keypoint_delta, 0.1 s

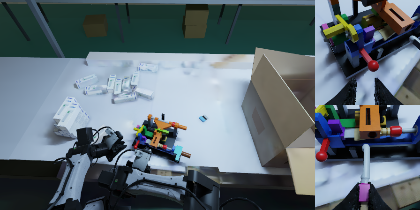R -66 725 253, 25 64 73, 93 6 -37, 9. L -169 723 332, 69 57 46, 59 -7 -80, 22. Camera 872, -1 78 62, 100 1 0

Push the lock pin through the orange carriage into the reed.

R505511501520488503503484510 L500500500503500496497500504
